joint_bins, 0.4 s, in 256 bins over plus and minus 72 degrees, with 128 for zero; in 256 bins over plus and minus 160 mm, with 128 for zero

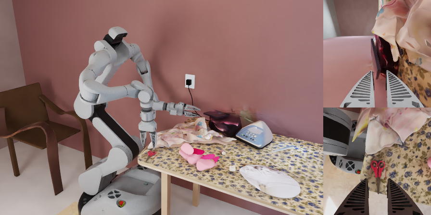R joints 2 -70 -79 -145 -6 -63 69, 323 -175 78, -2 10 -99, 99 16 0, 54. L joints 89 63 28 -113 18 40 54, 424 416 103, 98 19 -9, -9 -1 -100, 35. Base. Camera 1071 -1540 887, -41 84 -34, 90 44 0

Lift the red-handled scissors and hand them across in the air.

125 131 125 133 126 129 123 114 124 124 126 131 132 126 121 74 128 128 128
